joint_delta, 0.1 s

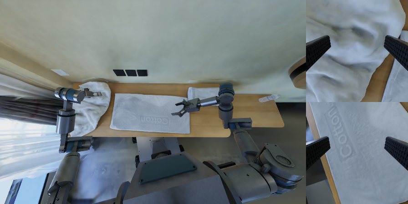R joints 134 -59 -103 -108 78 111 1, 359 -179 156, 13 55 -82, 73 -61 -30, 93. L joints -132 -70 118 -85 -24 98 -23, 641 465 115, 33 6 -94, 0 -100 -7, 93. Camera 246 20 874, 28 -6 -96, -21 -98 0

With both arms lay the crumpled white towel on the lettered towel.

R501502502499500499499500 L503499500501500495500500
